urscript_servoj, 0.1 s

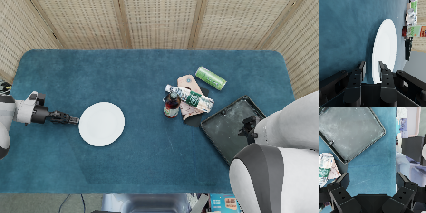R joints 1 -40 -1 -153 1 113 45, 335 -246 312, 0 2 -100, -100 0 0, 85. L joints 23 44 14 -108 -54 95 26, 466 383 28, 1 -87 -49, 1 -49 87, 25. Camera 235 -14 867, 36 2 -93, 7 -100 1
servoj([0.0132, -0.6913, -0.0102, -2.6681, 0.0116, 1.9773, 0.7895]) # right
rq_move(0) # right
servoj([0.4022, 0.7711, 0.2480, -1.8797, -0.9413, 1.6601, 0.4458]) # left
rq_move(179) # left

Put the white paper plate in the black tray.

servoj([0.3957, 0.7612, 0.2410, -1.8972, -0.9487, 1.6698, 0.4447]) # left
